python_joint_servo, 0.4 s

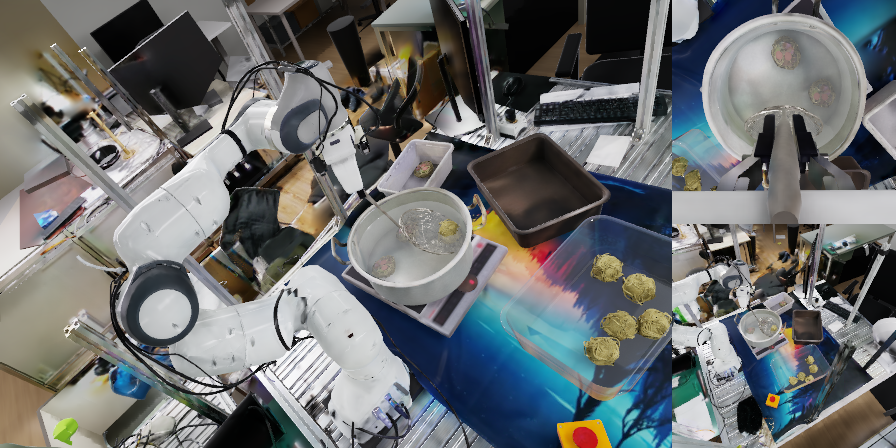R joints -9 -53 30 -146 23 95 86, 263 168 375, -1 -1 -100, 55 84 -1, 12. Camera -93 -518 1006, 26 70 -66, 69 -62 -38
arm.servo_j([-0.156, -0.931, 0.532, -2.540, 0.405, 1.654, 1.497])
arm.gripper.move(0.012)

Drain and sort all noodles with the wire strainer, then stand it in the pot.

arm.servo_j([-0.032, -1.160, 0.602, -2.490, 0.385, 1.541, 1.675])
arm.gripper.move(0.000)
